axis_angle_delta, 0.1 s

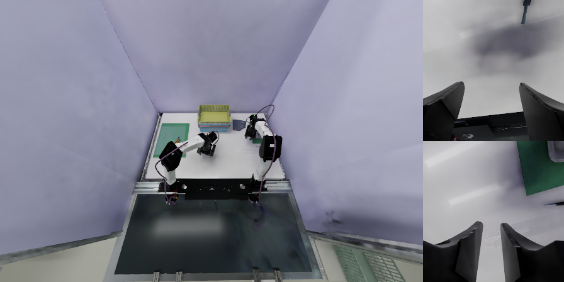R 395 -316 79, 25 -9 -96, -35 -94 0, 27. L 241 57 61, 17 -3 -98, -27 -96 -2, 74. Camera -169 17 954, 52 -1 -85, -1 -100 1

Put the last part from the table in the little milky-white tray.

right position: -2.2 3.5 -0.1; rotation: -0.04 0.32 -0.95 1.9; gripper: 3.0
left position: -1.6 1.3 1.5; rotation: -0.41 -0.82 0.40 4.9; gripper: 8.5
